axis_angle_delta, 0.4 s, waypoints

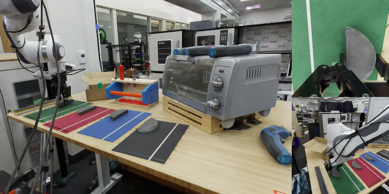R 552 498 25, -1 3 -100, 0 100 3, 50. Camera -16 -410 305, 81 52 -28, 53 -85 -5

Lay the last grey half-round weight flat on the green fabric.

position: 0.3 0.1 -0.8; rotation: -0.83 -0.30 -0.47 2.6; gripper: 0.9
